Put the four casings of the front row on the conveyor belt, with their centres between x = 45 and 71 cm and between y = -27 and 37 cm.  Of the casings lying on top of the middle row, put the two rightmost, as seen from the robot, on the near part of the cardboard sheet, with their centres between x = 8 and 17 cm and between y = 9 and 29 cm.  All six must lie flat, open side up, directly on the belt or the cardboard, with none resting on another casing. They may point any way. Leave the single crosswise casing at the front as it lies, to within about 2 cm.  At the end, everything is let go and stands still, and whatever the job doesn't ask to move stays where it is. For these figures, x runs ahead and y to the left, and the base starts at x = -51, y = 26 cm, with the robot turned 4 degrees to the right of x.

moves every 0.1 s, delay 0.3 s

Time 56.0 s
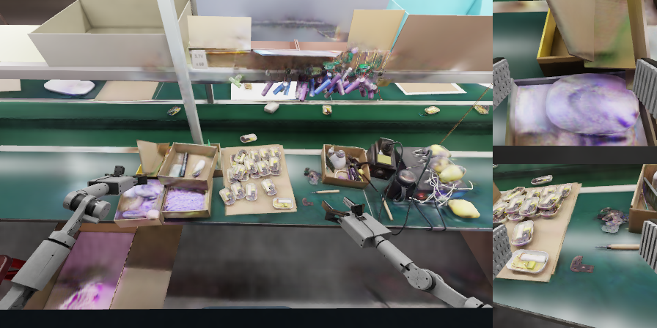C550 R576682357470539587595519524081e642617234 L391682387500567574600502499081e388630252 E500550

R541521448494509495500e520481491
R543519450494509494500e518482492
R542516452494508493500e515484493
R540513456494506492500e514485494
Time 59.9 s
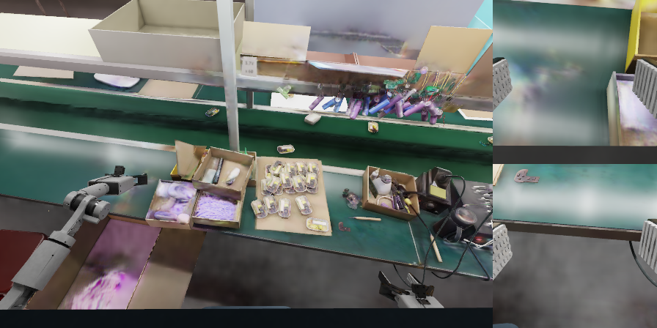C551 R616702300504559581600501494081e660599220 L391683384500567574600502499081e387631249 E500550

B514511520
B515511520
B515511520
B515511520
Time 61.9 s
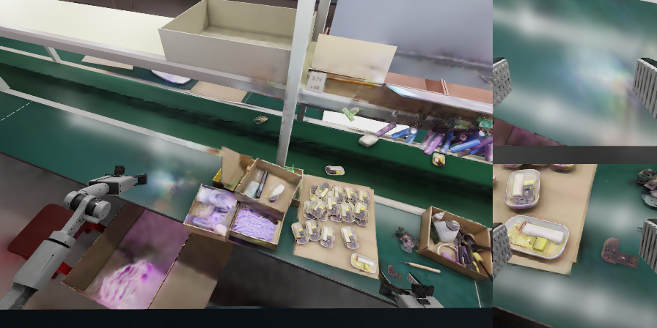C551 R611704308504559581600501495081e655601229 L385685391500567574600502499081e382632256 E500550

B515511520
B515511520
B515511520
B515511520
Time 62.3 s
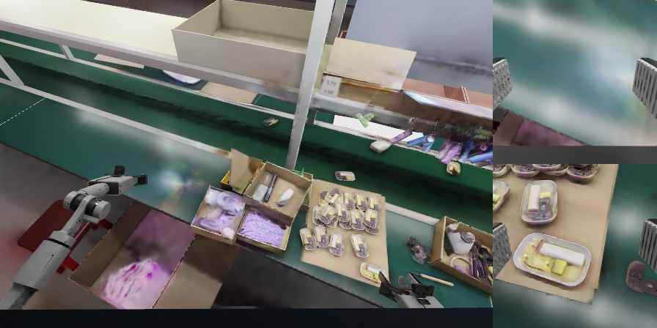C551 R615703305503559581600501495081e659600226 L388684388499567574600502499081e386631253 E500550

B515511520
B515511520
B511508514
B507505509
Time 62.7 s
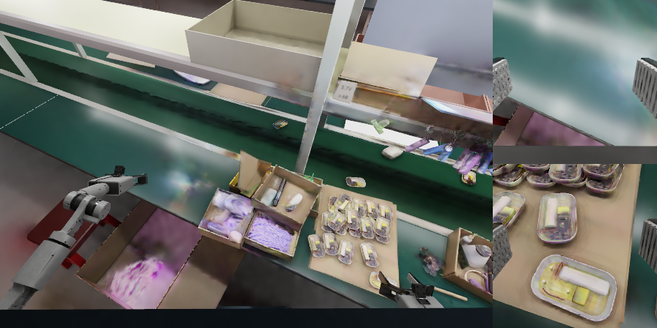C550 R613701306504559581600501495081e658598226 L388682389500567574600502499081e385629254 E500550

hold
hold
hold
hold
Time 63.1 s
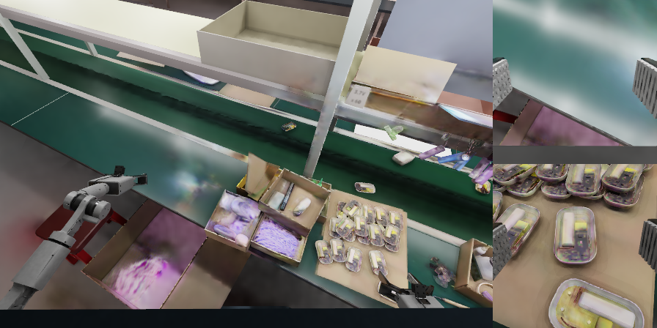C551 R616703306503559581600501495081e661600226 L390684388499567574600502500081e387631253 E500550

hold
R500502501500500499480
R500504503500500499480
R500505503500500500484
R501505503
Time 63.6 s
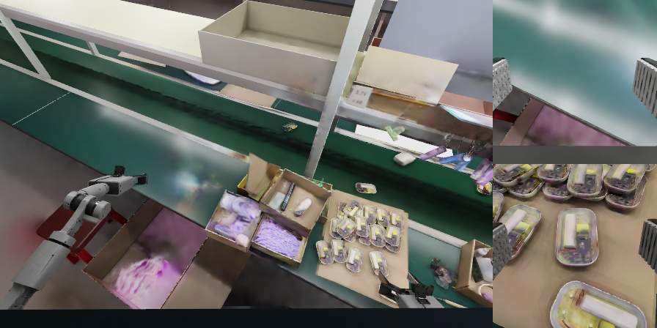C551 R616703305503559581600501495079e661600226 L390684388499567574600502499081e387631253 E500550

R501505502500500500505
R500504502
R500503502
R500504502
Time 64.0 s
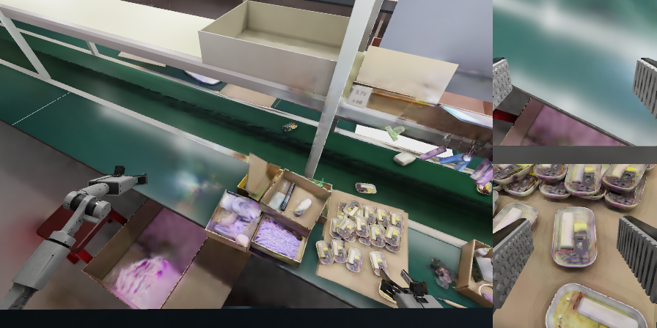C551 R617705306504559581600500495058e660602227 L390684388499567574600502499081e387631253 E500550

R500504501
R500504500
R500505500
R500505500
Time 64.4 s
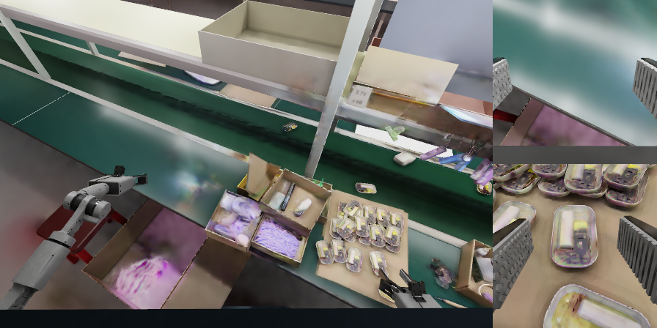C551 R617707307504559581600500495058e659603228 L390684388499567574600502499081e387631253 E500550

R500504500
R500504500
R500503500
hold
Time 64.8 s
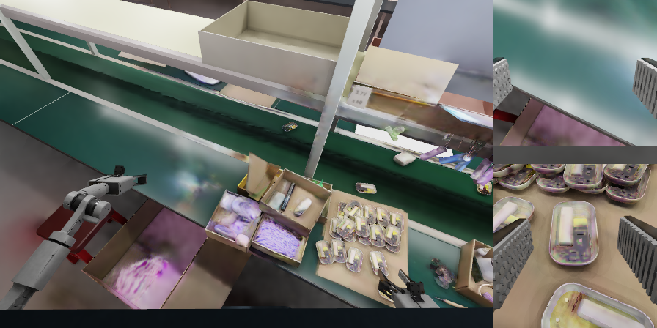C551 R617708307504559581600500495058e658604228 L390684388499567574600502499081e387631253 E500550

hold
hold
hold
R499506500
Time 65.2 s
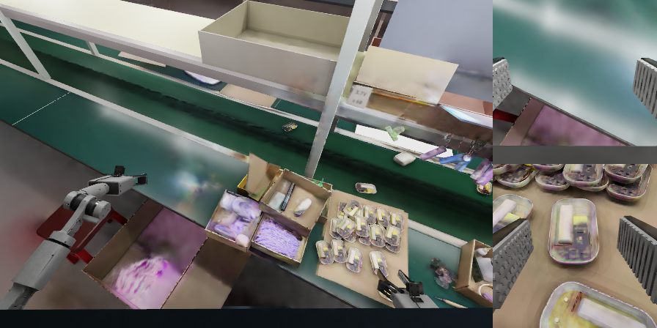C551 R617709307504558581600500495058e657605228 L390684388499567574600502499081e387631253 E500550

R499512500500502500500
R499514501
R498514501500502501500
R499509501
R499509501
R500512501
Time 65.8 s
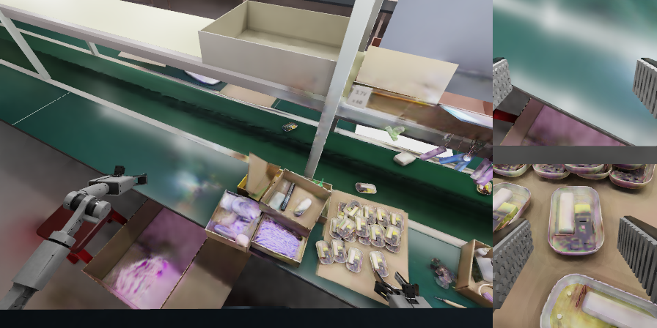C551 R616714307506559581600501493058e654608228 L390684388499567574600502499081e387631253 E500550

R500512501
R500508506
R501504511
R501501513
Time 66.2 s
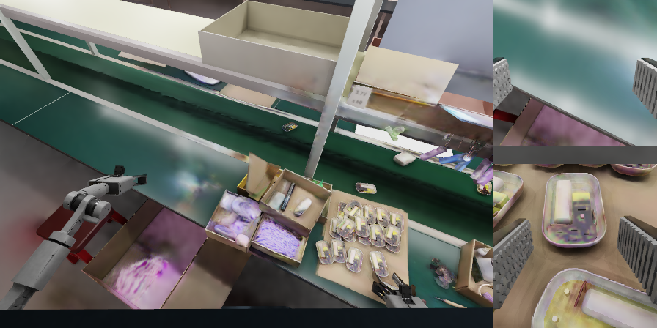C551 R616719308506558581600501492058e651610230 L390684388499567574600502499081e387631253 E500550

R501500514
R501500513
R501499507500500499479
R500499502500500499479
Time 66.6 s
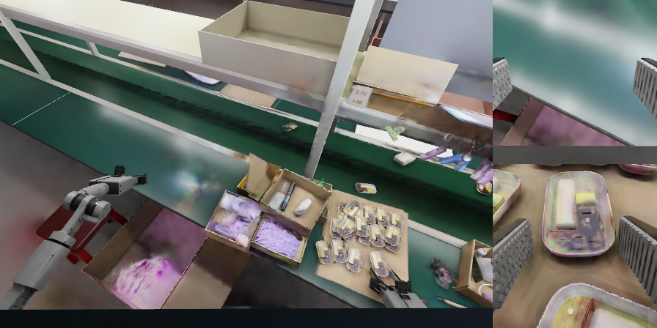C551 R616721312506559581600501492058e650612232 L390684388499567574600502499081e387631253 E500550

R500500500500500500483
R500500500500500500488
R501500500500500500488
R500500500500500500488
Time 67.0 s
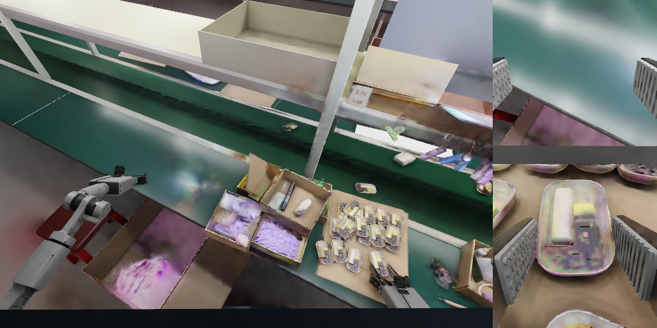C551 R617721315506559581600500492050e651612234 L390684388499567574600502499081e387631253 E500550

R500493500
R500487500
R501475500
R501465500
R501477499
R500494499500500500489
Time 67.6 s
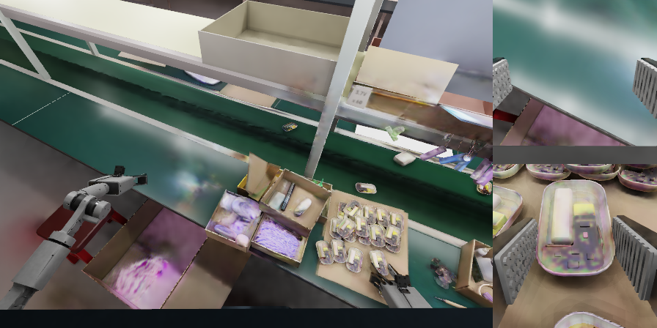C551 R616717315506559581600500492050e652610233 L390684388499567574600502499081e387631253 E500550

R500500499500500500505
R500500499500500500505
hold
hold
